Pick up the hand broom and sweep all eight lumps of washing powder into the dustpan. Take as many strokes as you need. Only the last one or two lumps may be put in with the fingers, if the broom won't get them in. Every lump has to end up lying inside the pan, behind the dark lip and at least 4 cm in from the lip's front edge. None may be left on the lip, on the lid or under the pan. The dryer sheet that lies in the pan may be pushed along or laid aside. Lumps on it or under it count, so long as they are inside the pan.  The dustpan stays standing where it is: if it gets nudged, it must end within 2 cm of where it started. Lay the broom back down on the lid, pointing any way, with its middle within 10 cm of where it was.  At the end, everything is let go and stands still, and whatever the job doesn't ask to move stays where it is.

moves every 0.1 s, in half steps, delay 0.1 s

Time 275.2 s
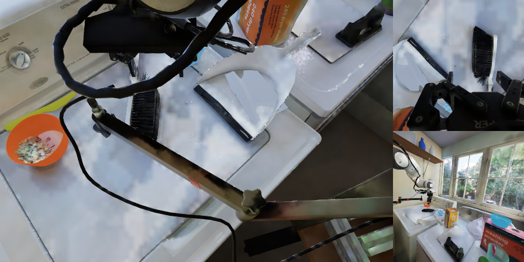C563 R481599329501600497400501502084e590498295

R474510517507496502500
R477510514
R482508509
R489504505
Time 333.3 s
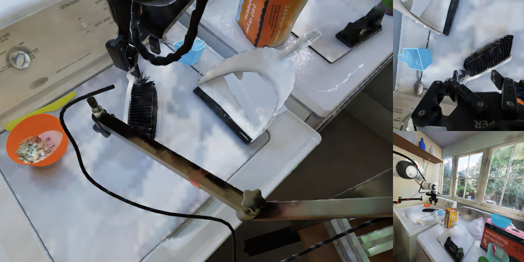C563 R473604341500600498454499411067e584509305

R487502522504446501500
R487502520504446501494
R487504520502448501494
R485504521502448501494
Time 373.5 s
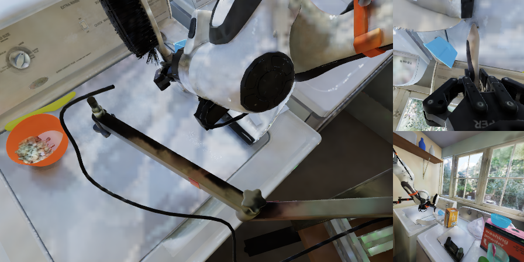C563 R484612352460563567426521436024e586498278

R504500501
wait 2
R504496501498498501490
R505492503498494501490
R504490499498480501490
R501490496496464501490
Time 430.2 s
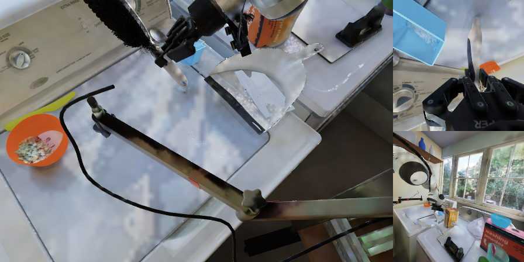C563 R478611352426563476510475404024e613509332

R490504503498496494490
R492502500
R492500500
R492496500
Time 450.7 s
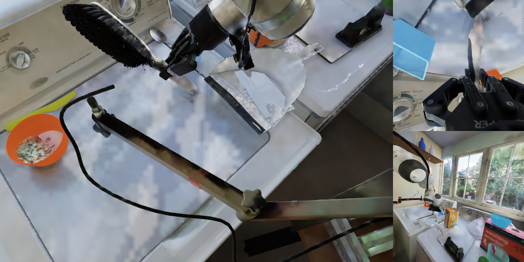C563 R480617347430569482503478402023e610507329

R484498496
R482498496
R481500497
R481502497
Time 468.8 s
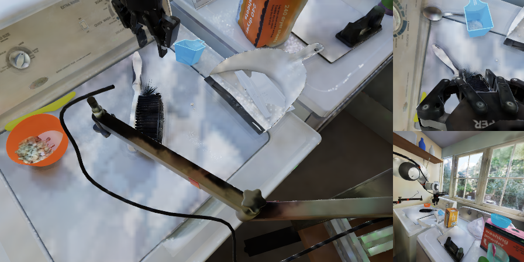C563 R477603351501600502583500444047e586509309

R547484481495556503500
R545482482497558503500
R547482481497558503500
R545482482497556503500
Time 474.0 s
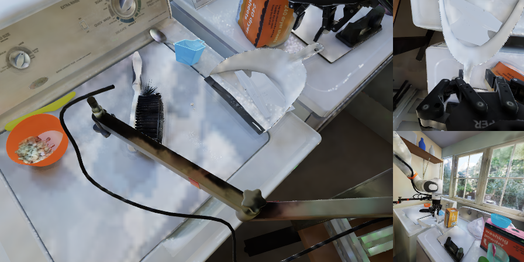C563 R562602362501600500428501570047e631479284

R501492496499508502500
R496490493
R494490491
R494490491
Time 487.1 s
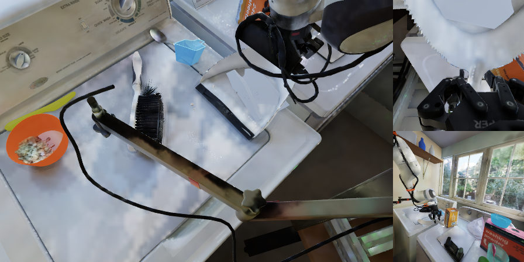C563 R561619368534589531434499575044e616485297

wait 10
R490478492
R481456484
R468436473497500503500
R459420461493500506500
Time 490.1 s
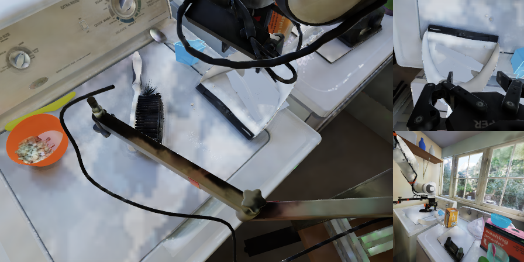C563 R524609347506600506424501565084e613485295

R462508491490498509500
R465508493490498509500
R465508493490498509500
R467508494492500508500
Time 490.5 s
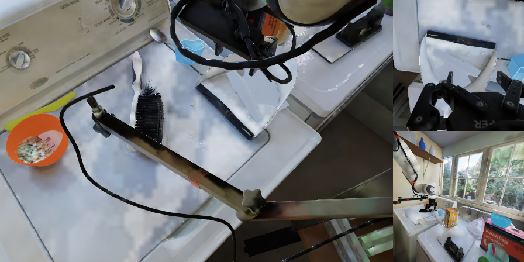C563 R521610346504600503423501564084e612486296

R472506497492500508500
R477504498494500508500
R481502499493502506500
R483500498495502505500
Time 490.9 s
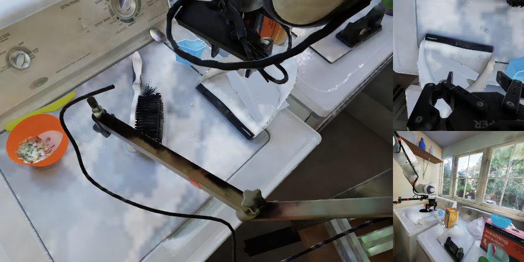C563 R519611345502600502422501563084e611487297

R485500500495502505500
R485502500495502505500
R487502499495502505500
R492502502
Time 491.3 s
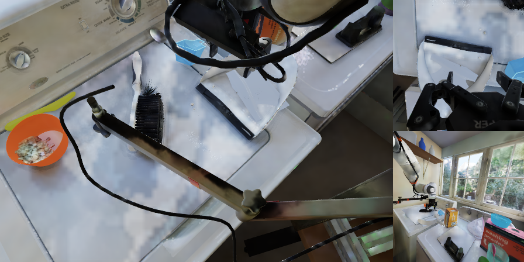C563 R518611345501600501423500564084e611487298

R497502503
hold
hold
hold
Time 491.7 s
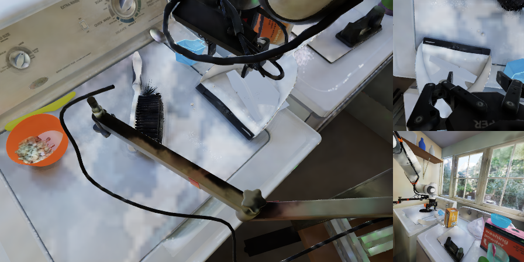C563 R517611345500600499423500564084e610487298

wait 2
R528492511505502495488
R554486525508506492488
R580480536513510486491
R603474543516512483488
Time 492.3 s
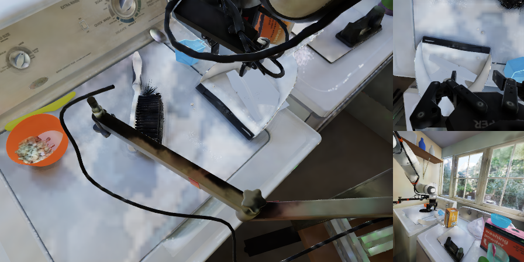C563 R518611347500600500424500565072e611487298

R617468543520514480489
R620464538520516480488
R622466538520516480486
R624470537521516480489
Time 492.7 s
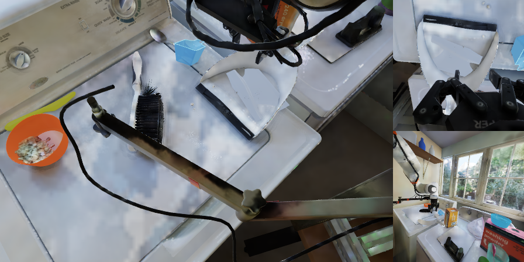C563 R530609354506600505427501569061e615485296

R617474535520516480489
R615486535520516480492
R614496538521514478500
R592500527518512481500
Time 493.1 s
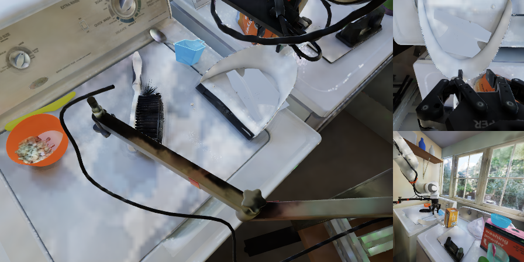C563 R544607361513598512431501573047e619483293

R583506525516510483500
R579512524515510486500
R565516520513508488500
R552520517510506491500
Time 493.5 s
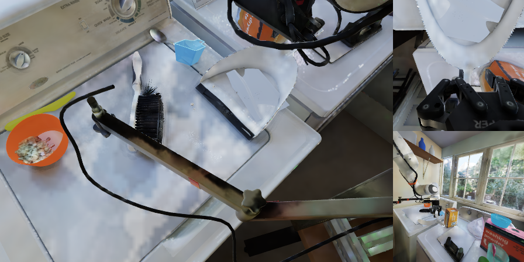C563 R553610365520597516434502575046e620483293

R539528512509504495500
R528534513508502498500
R522530511508502498500
R520530511508502498500
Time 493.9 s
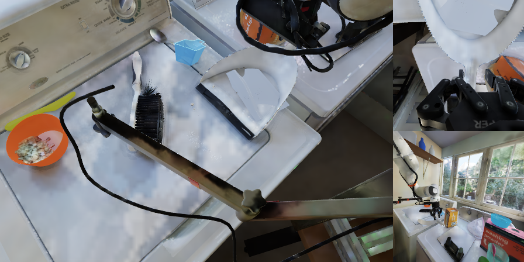C563 R558613366523596517435502576046e620483294

R518526512508502498500
R516524512508502498500
R516522512506502498500
R515518510506502498500
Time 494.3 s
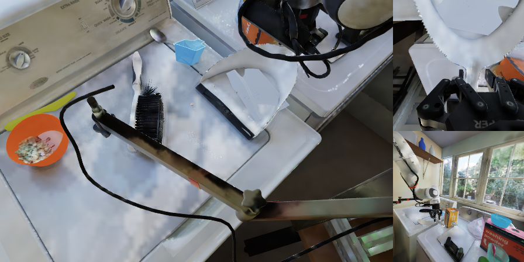C563 R559617367523596517435502576046e619484296

R515518510506502498500
R515518510508502498500
R515518510508502498500
R515514508508502498500
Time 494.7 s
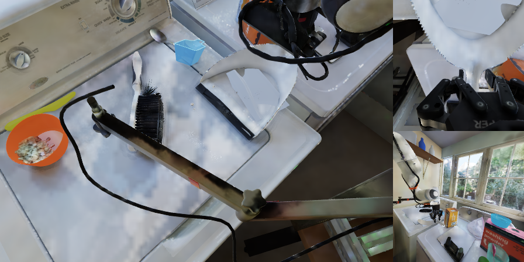C563 R559620367523596516435502576046e619484298

R513508509506502498500
R512504507506502498500
R512500507508502500500
R510500508508502500500
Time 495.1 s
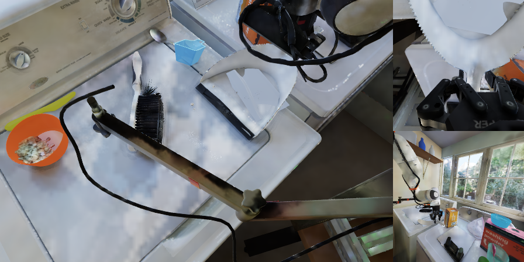C563 R560621368523596516436503576046e618485299

R512500507508500498500
R511500503
R508500500
R504498499
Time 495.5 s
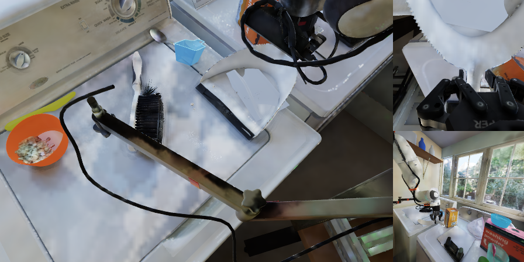C563 R561621369524595519436501577046e618485299

R501496498
R499494498
R499494498
R499494498
R499496498
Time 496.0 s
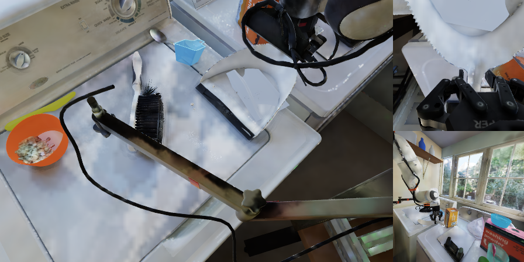C563 R561621369524595519436500577046e618485299

R501496498
hold
hold
hold
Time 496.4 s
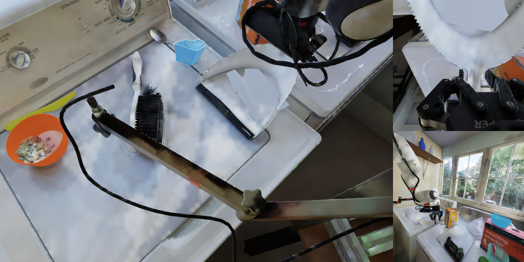C563 R561621369524595520435500576046e619485298

hold
hold
R500500500498502501460
R500500500498502501460
R500500500498502501460
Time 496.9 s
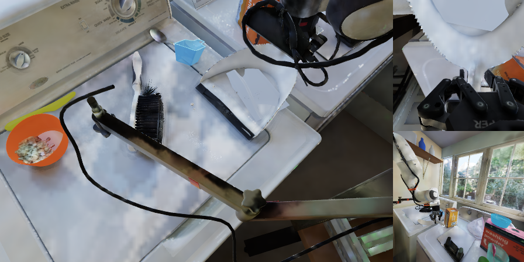C563 R561621369524595520436500576039e619485298

R500500500498500501466
R499500498498500501474
R499500498498500501474
R499500498498500501474
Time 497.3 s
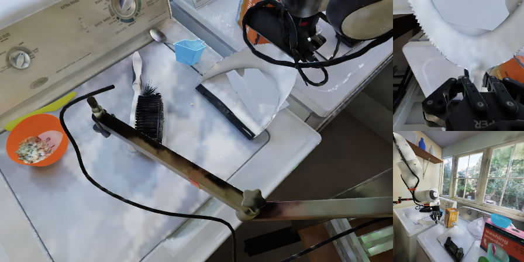C563 R561621369524595520436500577026e619485298

hold
hold
hold
hold
hold
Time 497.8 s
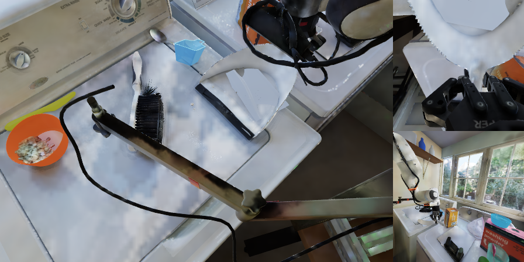C563 R561621368524595519436500577026e619485298

hold
hold
hold
hold
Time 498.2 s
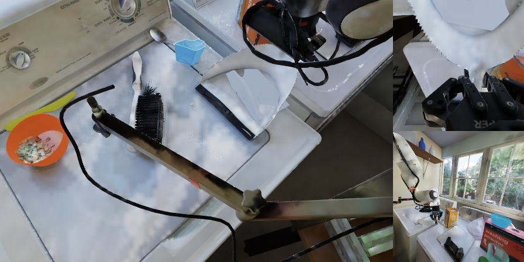C563 R561621368524595519436501577026e619485298

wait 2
R498500499
R493500498
R490498494
R487498491
R488498493
R490498494
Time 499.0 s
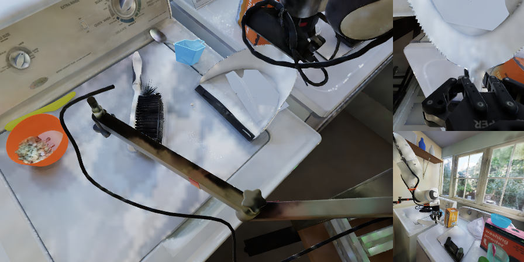C563 R560621368523595519435501576026e619485298

R493498498
R496498499
R496498499
R496498499
R496498499
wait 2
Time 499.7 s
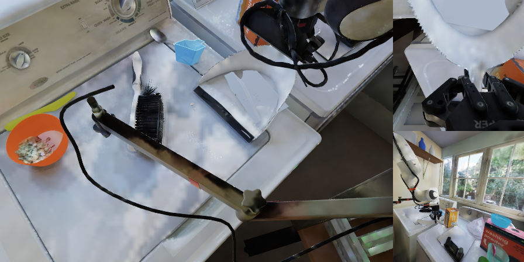C563 R560621367523595519435501576026e618485298

hold
hold
hold
hold
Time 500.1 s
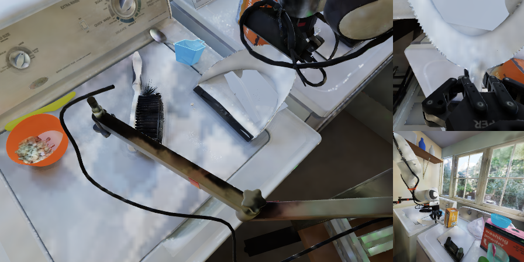C563 R560620367524595519435501576026e618485298

hold
hold
hold
hold
R501502502500500500518
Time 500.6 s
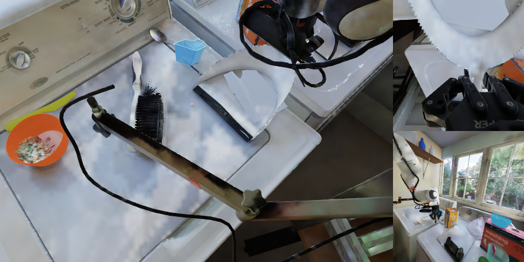C563 R559620367524595519436501577026e618485298

R501502502500500500518
R501502502500500500518
R501502502500500500512
hold
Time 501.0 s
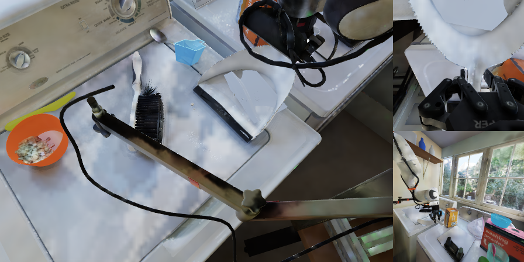C563 R559620367523595519436500577042e618485298

hold
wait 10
R493474496
R487446489
R470426475499498502506
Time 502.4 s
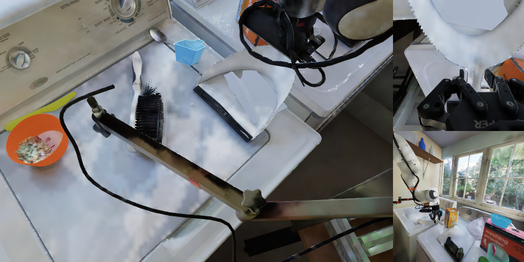C563 R559620367524595519436501577044e618484297

R456410460495496505506
R444418447490492511520
R436430440487490514515
R436446439485490514513
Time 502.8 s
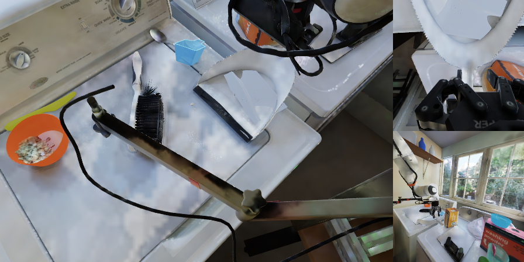C563 R551610363520597517436499577057e620483293

R457464456488492509500
R452480461488488507507
R442492462488484507507
R426500458486480510505
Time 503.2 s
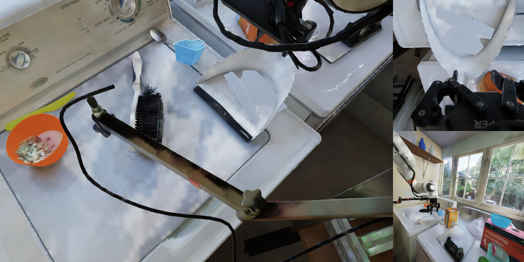C563 R542605356513598513433499574070e620482290

R442504468488484507500
R434512470488484507506
R426518472488482507506
R417520470486480510505
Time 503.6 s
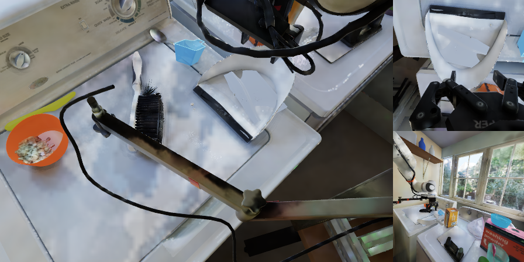C563 R533606351509599509428500569076e618483292

R427518474488482509500
R432516479488484509506
R440514483490486509506
R442512485492488510500
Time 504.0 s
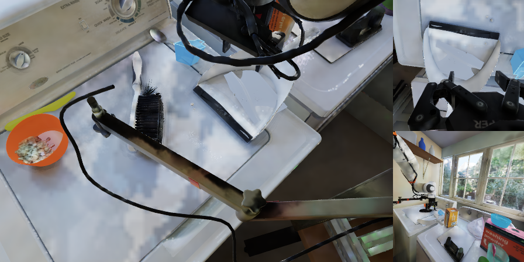C563 R524608347506600505423502564082e614485296

R449510487492488510500
R455508487494490508500
R462506490494490508500
R464506491494492508500
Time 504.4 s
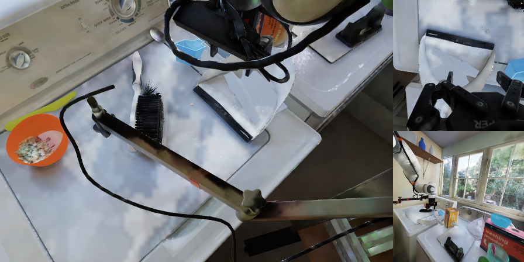C563 R518610345504600502421502561084e611487298

R469504492496492507500
R469504492496492507500
R469504492496492507500
R473502493496494507500
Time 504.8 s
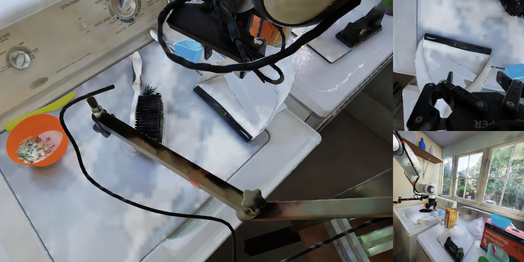C563 R515611344503600501419502559084e609488299

R480502495495494505500
R484500496497496505500
R487500497497496505500
R489498497497496505500
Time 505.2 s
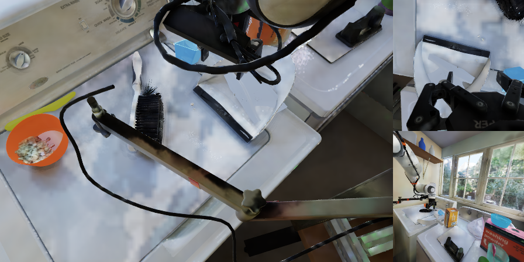C563 R514611343502600501419502558084e609489300

R489498497497496505500
R491498498
R494500500
hold
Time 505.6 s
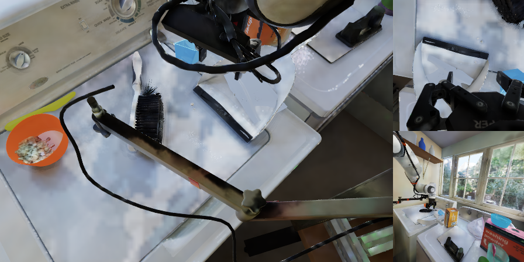C563 R513611343501600500418501557084e609489300

hold
hold
hold
hold
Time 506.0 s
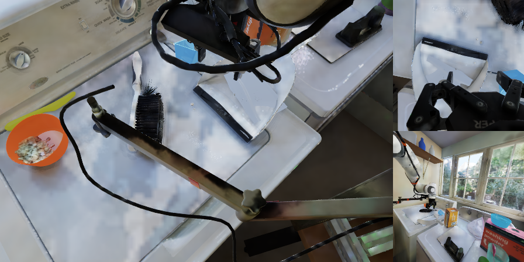C563 R512611343500600499417501556084e609489300

hold
hold
hold
R474498488500490500500
R448496475500478500500
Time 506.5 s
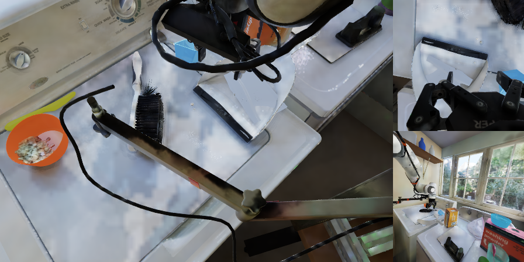C563 R512611343500600499417501556084e608489301

R432496469500472500500
R420498464501466498500
R418500464503464495500
R426500470504464493500
